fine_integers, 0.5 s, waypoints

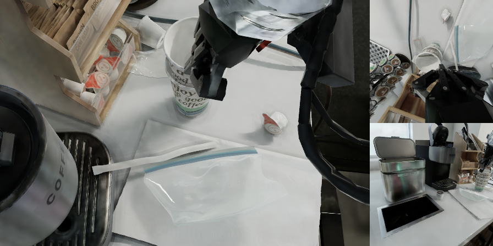R 547 -117 165, 29 -22 -93, 2 97 -22, 2. Camera 543 156 550, 2 -45 -89, -100 -7 1
54671,-11701,16498,-135,28280,-3219,211

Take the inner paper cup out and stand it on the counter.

54092,-10819,25277,-404,28327,-2978,231
